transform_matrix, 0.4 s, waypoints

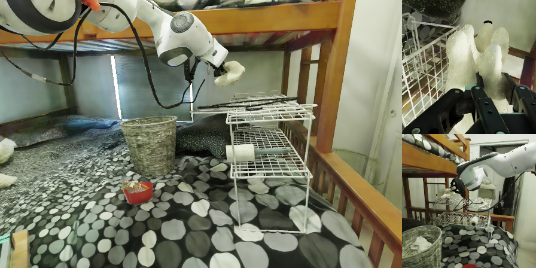R 873 229 497, 83 40 -38, 23 39 89, 29. Camera 217 -492 503, 57 77 -29, 80 -60 -2
matrix: -0.502 0.226 0.835 0.873 0.833 0.387 0.396 0.229 -0.233 0.894 -0.382 0.497; gripper: 0.029

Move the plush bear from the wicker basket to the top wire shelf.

matrix: -0.349 0.282 0.894 0.933 0.936 0.148 0.319 0.196 -0.043 0.948 -0.316 0.484; gripper: 0.000
